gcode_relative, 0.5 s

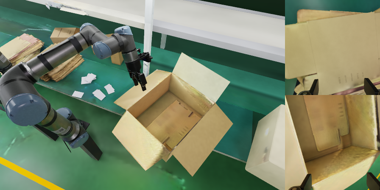R 262 -693 384, -27 -39 -88, -51 -72 47, 87. L 340 723 240, 19 -16 -97, 92 -31 23, 75. Camera -237 -911 1115, 52 22 -83, 38 -92 0

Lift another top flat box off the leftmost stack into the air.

T1 G91 G1 X0.0 Y0.0 Z0.0 A0.0 B0.0 C0.0 S87.6
T2 G91 G1 X1.0 Y-0.4 Z-0.7 A0.1 B-0.1 C-0.2 S75.2
